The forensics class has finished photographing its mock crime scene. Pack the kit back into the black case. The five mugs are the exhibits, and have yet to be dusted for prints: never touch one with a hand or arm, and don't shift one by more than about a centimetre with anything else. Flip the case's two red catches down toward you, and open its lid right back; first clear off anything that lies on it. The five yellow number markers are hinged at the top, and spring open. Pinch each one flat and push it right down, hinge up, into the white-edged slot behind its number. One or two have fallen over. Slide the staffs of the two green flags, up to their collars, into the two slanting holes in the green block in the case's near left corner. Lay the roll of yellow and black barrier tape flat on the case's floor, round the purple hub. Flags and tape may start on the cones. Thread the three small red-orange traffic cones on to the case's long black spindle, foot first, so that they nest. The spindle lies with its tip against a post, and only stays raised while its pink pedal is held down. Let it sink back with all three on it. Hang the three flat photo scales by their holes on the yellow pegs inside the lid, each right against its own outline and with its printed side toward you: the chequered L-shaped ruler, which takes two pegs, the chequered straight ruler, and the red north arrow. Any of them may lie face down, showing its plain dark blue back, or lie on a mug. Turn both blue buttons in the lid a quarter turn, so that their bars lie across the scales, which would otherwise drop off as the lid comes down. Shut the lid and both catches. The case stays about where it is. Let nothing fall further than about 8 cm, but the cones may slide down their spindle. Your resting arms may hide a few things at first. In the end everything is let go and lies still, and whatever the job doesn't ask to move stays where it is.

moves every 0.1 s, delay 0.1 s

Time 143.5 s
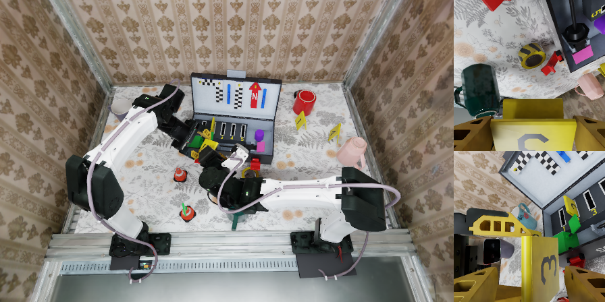C560 R487671355474527593562578494048 L481677361562578495548467581055

R492501505
R494498503
R496496501
R497496501
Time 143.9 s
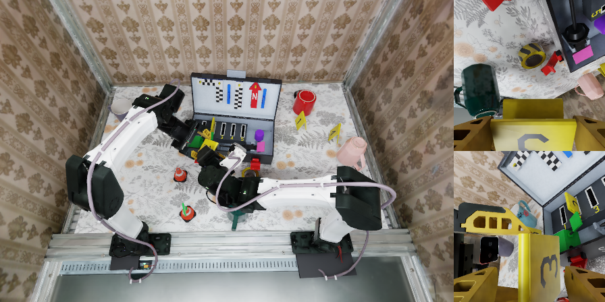C560 R486672356473528592562578495048 L481677361562578495548467581055

R498496501
R499497501
R499497501
R499497500
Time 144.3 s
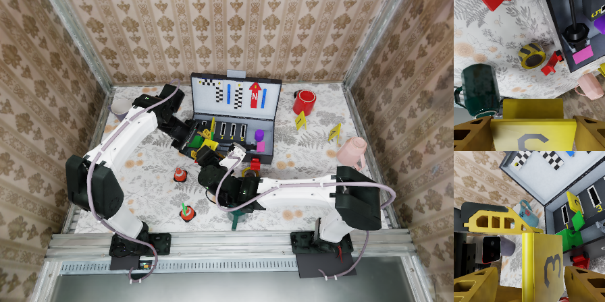C560 R486672356473527592562578495048 L481677361562578495548467581055

hold
hold
hold
hold
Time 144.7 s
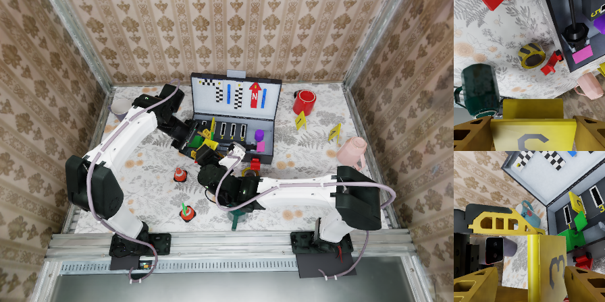C560 R485671356472527592561579495048 L481677360562578495548467581056

hold
R501501500500500499460
R501501500500500499460
R501501500500500499471
R500499500501500500490
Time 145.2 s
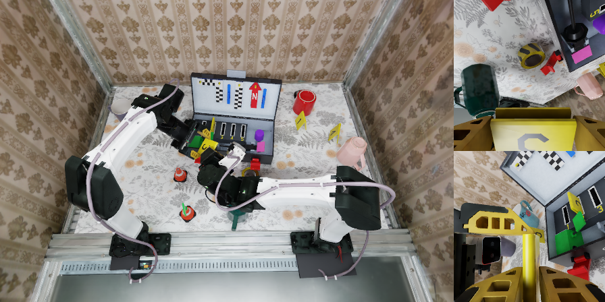C560 R485672356473527592562578495010 L481677361562578495548466581056

R501499500501500500491
R501499500501500500491
R500499500501500500491
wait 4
L500501500500500500522
L500501500500500500522
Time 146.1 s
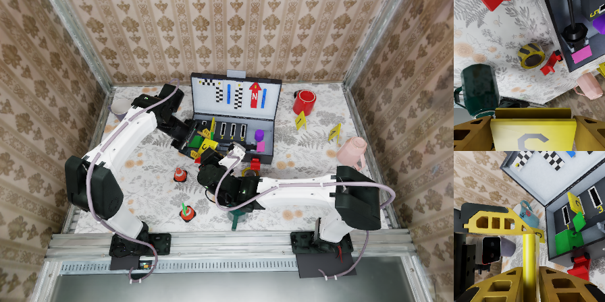C560 R485671357473527592562578496007 L481677361562578496548466581061

R501500500500501501493 L500501500499500500515
R502503499499501500493
R503504499499501499493
R503504500
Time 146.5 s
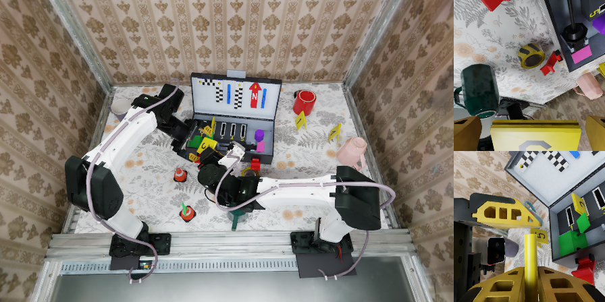C560 R485670357472526593561579497007 L481677361562578496548466581076

R503504500
R503504500
R503504499 L493493501
R502504500 L487484501
R502504499 L481477501
R502504499 L477476500500501500500
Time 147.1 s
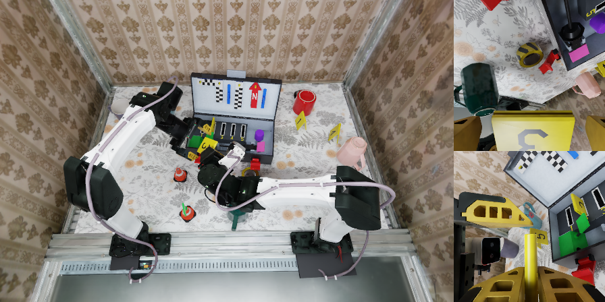C560 R485670357473526593561579496007 L479672362563578498547464581076

R501503499 L477487501502504502500
R501502500 L479497501505507504500
R503500493 L480508507510511506500
R505497486 L478516514515512508500
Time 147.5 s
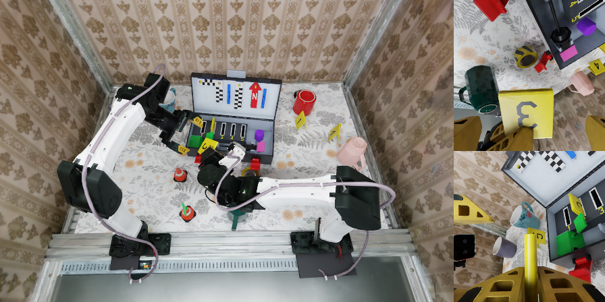C560 R486671357474527593562578495007 L473668364562579501550460577076

R507497489499500497493 L476520520518513511500
R507494493498499494493 L475524523520514512500
R508494510496499489493 L475528526521514514500
R507494523495498486493 L475530528522515514500
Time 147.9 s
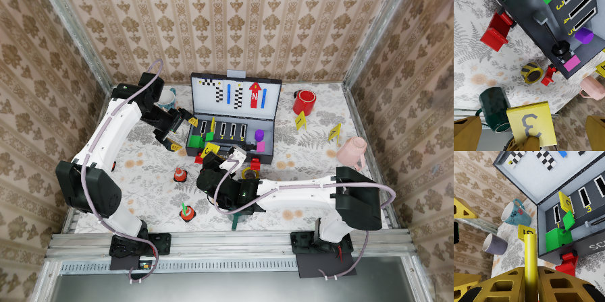C560 R488675354476532592569572493007 L466672368555583508562453563076

R503493534493497483493 L475529531523515515488
R500498539491495480493 L474527532523515516488
R497507537488492477493 L474527533523515517489
R496515535486490475493 L473526533523514517495
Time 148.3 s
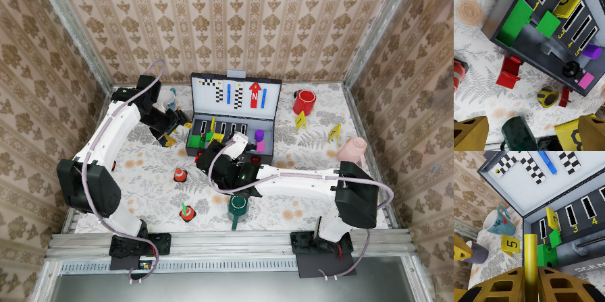C560 R491674368485541590580559487007 L460678375546587518575451544063

R497516535484490476493 L473527534522514518494
R497514535483490477493 L472526535522514519500
R498513535482490479493 L472525536521514520494
R499514535481489479493 L472526536521514521500
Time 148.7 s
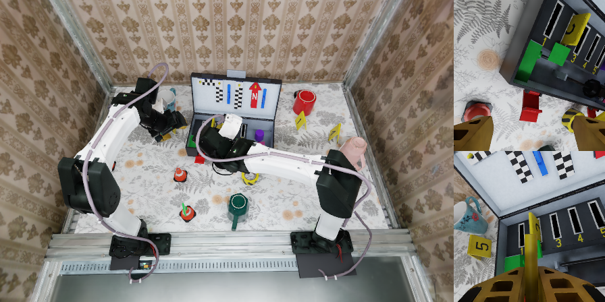C560 R492679381493556582591538482007 L454683382536589529587457525056

R500515532480489481493 L471527536519514522494
R501515530480490483493 L470528536519513522500
R501515524480490485493 L470528537518513523500
R501514521481491487493 L469528537517513524500
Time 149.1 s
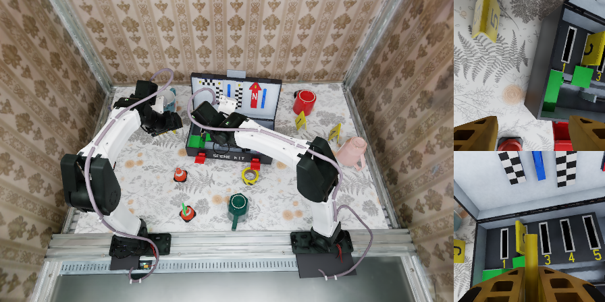C560 R493682394500570571596519481007 L447690389525589539595470507051

R501517519482491489493 L470525537516512524500
R502519518482492490493 L471524535516511524500
R503526515484493492493 L475519529513508520500
R502529511487494494493 L480515523510506516500
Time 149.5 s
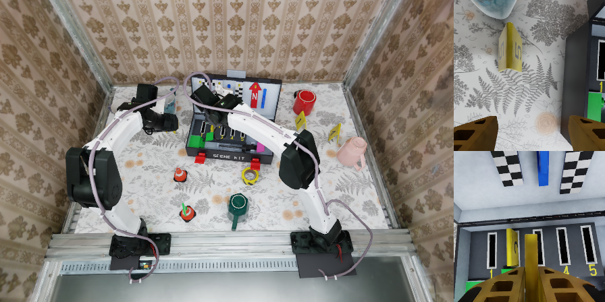C560 R494687403504579561598508483007 L441696396513587547599489493050

R502529506489494495493 L484511519508503512500
R498518503493495498493 L487510514505502508500
R495512504496496500493 L489511510503500506500
R495509505498496501493 L490511507502500505500
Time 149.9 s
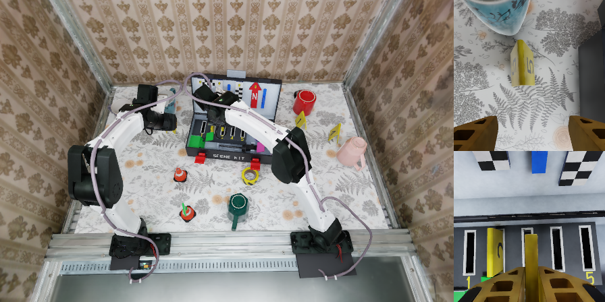C560 R496695404508584554599501484007 L440696399510586551599495489051

R495510507498497501493 L490511507502499504500
R495513508498497501493 L491510506502499504500
R494515508498497501493 L491511506502499504500
R493511508499497502493 L493509505501499503500
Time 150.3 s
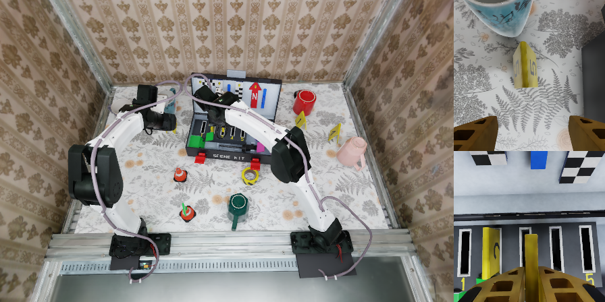C560 R497698404509584553599499485007 L438697400508585552599497489050

R492509508499497502493 L495506504
R492509509500498503493 L498501503
R492510510500498503493
R492506509500498503493
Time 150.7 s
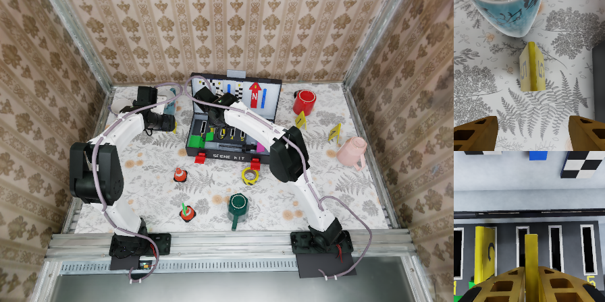C560 R497700404510585552599497485007 L437698401506585553599499490050

R491503509501498503493
R491501508501497504493
R490499508501497504493
R490499508501497504493
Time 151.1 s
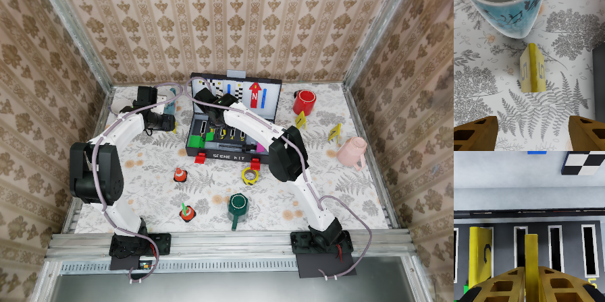C560 R497702405511585551599497485007 L437698401506585553599499490050

R491498508501498504493
R492499507501498504493
R494499505501499503493
R496499503
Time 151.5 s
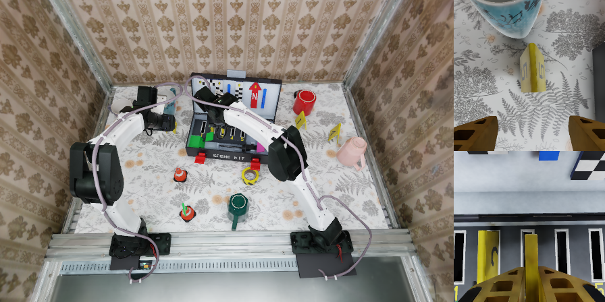C560 R495701406507585552599499487007 L437698401506585553599499490050

R497500502
hold
hold
hold
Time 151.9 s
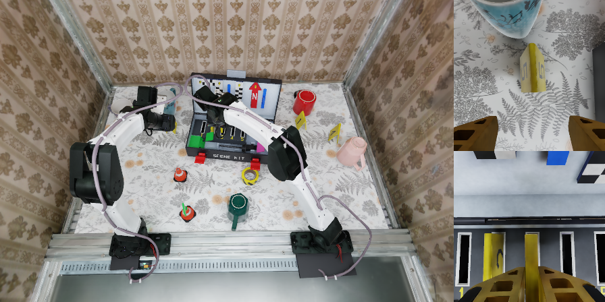C560 R495701407506585552599500487007 L437698401506585553599499490050

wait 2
R501502500
R502505501
R502506501
R503507500
R505509499
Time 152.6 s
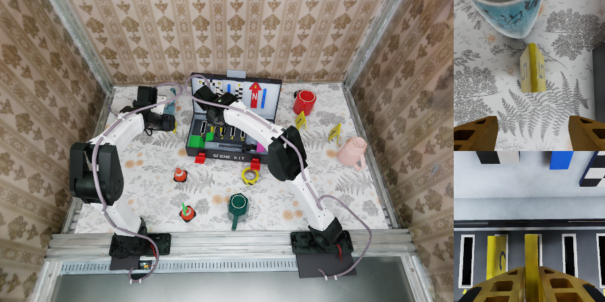C560 R494701408505585553599502487007 L437698401506585553599499490050

R505510498
R506510497
R505509496
R505509496
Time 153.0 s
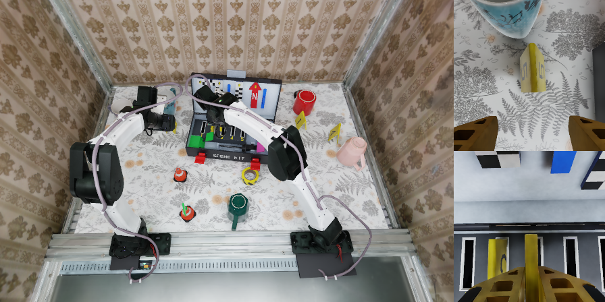C560 R494701408505584553599502487007 L437698401506585553599499490050

R505509496
R505509496
R505506496
R503502498
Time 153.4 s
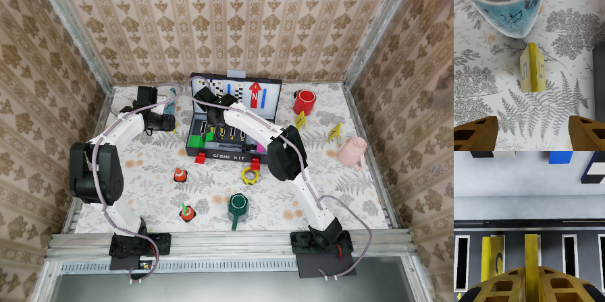C560 R495704407506585552599500487007 L437699401506585553599499490050

R501498500
R500496500
R500496500
R500496500
R500496500
R500496500
R500496500
R500496500
R500496500
R500497500
R499498500
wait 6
R500500500
R500502500
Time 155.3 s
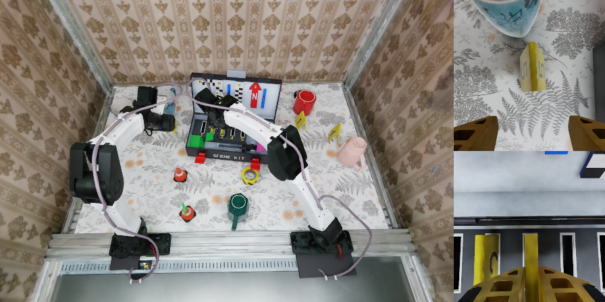C560 R495705407507585552599500487007 L437699401506585552599499490050

hold
hold
R499497500
R499497500
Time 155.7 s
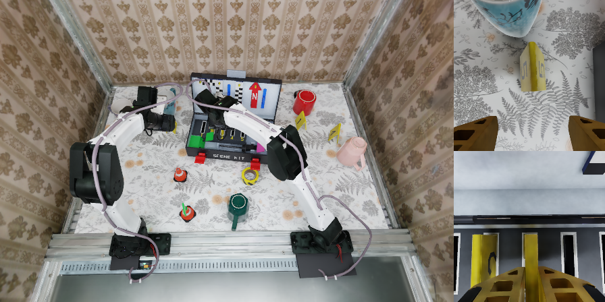C560 R495706407507585551599500487007 L437699401506585552599499490050

R500500500
R500503500
R500509500
R499511500
R499508501
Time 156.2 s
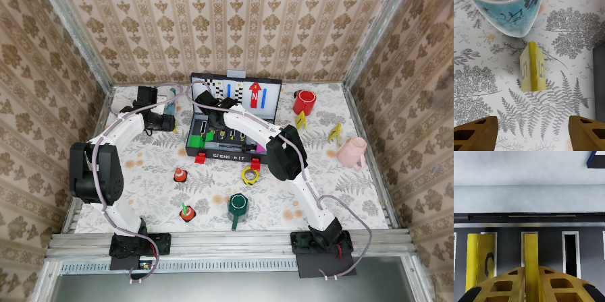C560 R495709407507586551599500487007 L437699401506585552599499490050

R499506501
R499506501
R499508500
R499507500
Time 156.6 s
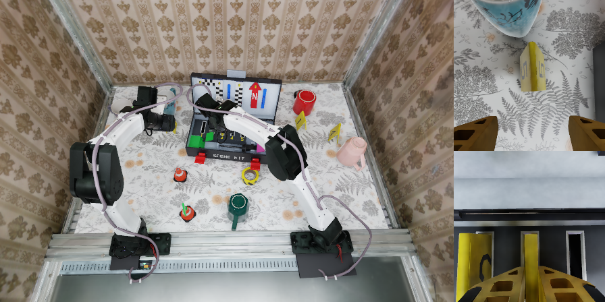C560 R495712407507586551599500487007 L437699401506585552599499490050

R499507501
R499508501
R499507501
R500506500
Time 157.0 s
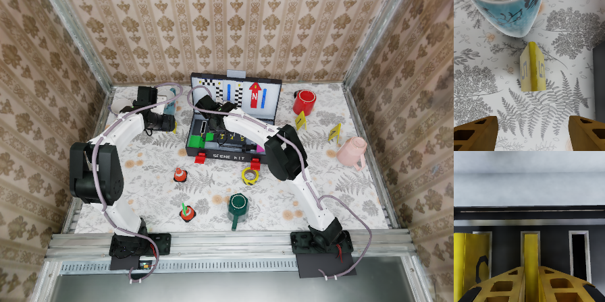C560 R495713407506585552599501487007 L437699401506585552599499490050

R500506500
R500506500
R500506500
R500506500
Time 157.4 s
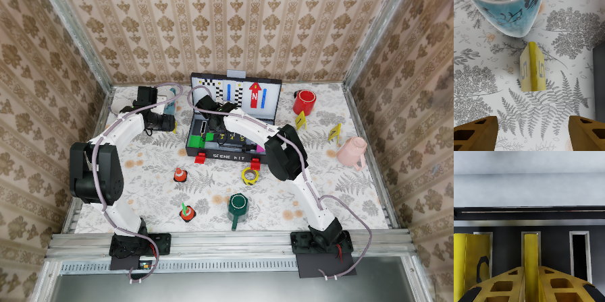C560 R495713407506585552599501487007 L437699401506585552599499490050

R500506499
R500506499
R500506499
R500506499
R500506499
R500506499
R501506499
R501506499
R501502500
R500499500500500500493
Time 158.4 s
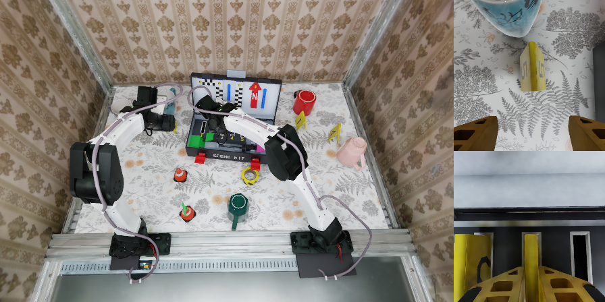C560 R495713407506585552599501487007 L437699401506585552599499490050

R500499500500500500514
R500499500500500500509
R500499499500500500506
R500497500
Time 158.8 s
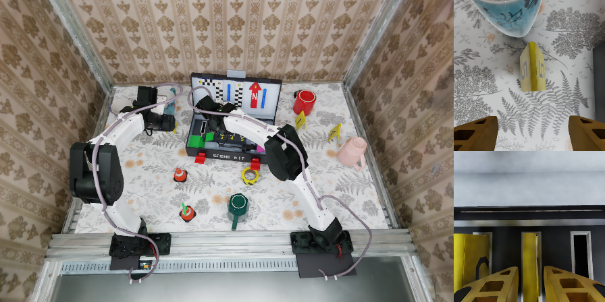C560 R495713407506585552599501487016 L437699401506585552599499490050

R500497500
R500497500
R500497500
R500497500
R500497500
R500486500
R500476500
R501464499
R502457497
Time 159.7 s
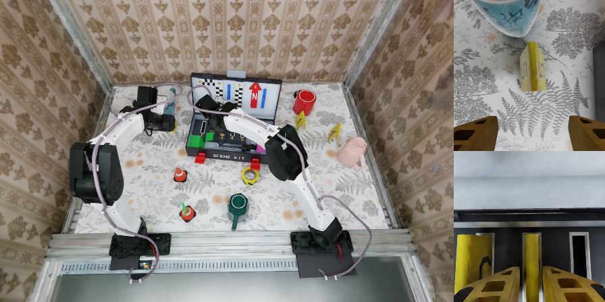C560 R494709408505584553599502487016 L437699401506585552599499490050

R506463489498502500500
R510468482496503500500
R514474472495505500500
R515473467495507503500
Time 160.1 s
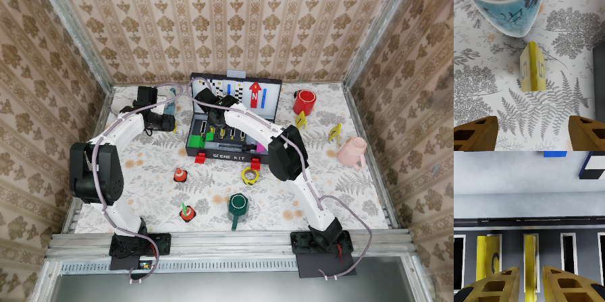C560 R496703406507586551599501485016 L437699401506585552599499490050

R515474462495509504500
R514479457494510504500
R514486452493511504500
R516491448492512503500
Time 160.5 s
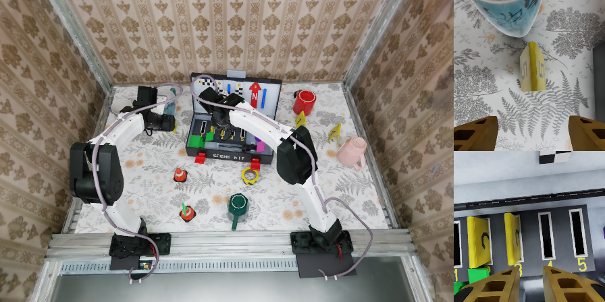C560 R500697397508587548597505477016 L437699401506585552599499490050

R517492451493512503500
R517492452493512503540
R519494451493513503540
R520496448493514502527
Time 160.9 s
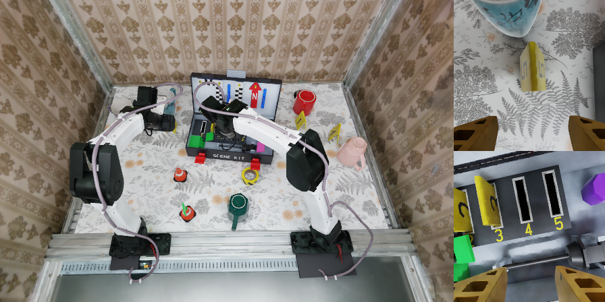C560 R505696384510590542594506466054 L437699401506585552599499490050

R520500446493515502508
R520503446493515501505
R521505447493515501500
R521506450493515500522
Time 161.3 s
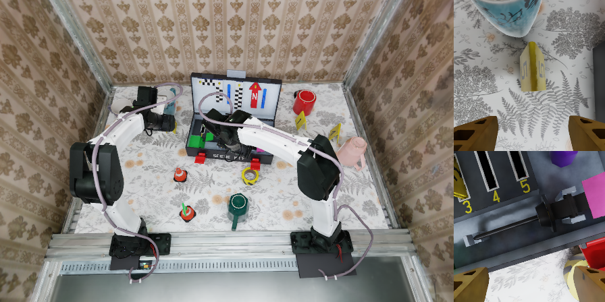C560 R509698370513592537589506454062 L437699401506585552599499490050

R521506455494514499522
R519505460495512499512
R517503467496510498500
R515501471496509498509
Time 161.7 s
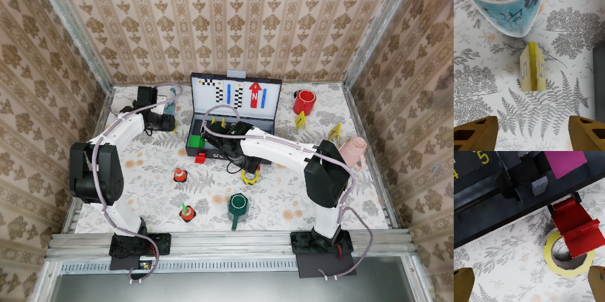C560 R513701360516593532583505445084 L437699401506585552599499490050

R514500475496507498508
R515500475496506497505
R516500476496505497500
R515499478496505497500
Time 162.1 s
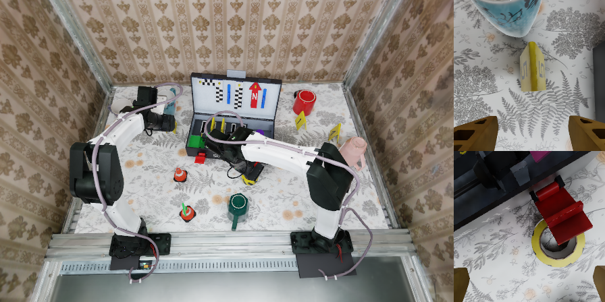C560 R514702356517594531580505440092 L437699401506585552599499490050

R514499480496504497500
R514499481496503496500
R514499479496503496500
R514499480496503496500
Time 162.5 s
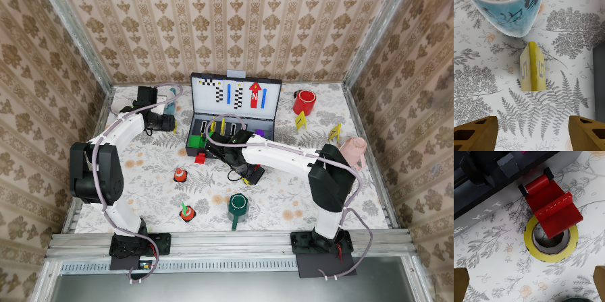C560 R514703354517594530578505438092 L437699401506585552599499490050

R514497482496502496500
R513497485497502496500
R513496486497501496500
R513497486496501496500
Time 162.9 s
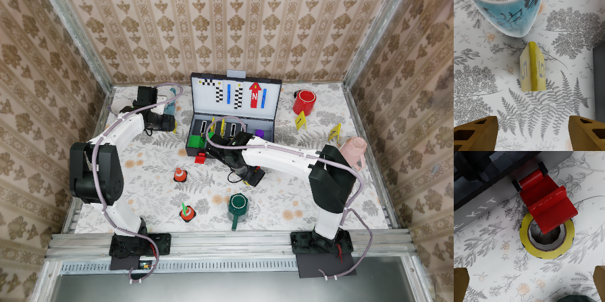C560 R514703353517594530577506437092 L437699401506585552599499490050

R513496487496500496500
R512497489497500496500
R509498492497500497500
R506500494498500497500
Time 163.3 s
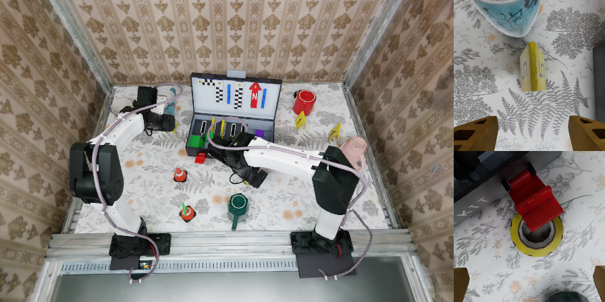C560 R517702350520594528577503437092 L437699401506585552599499490050

R503501497
hold
hold
hold
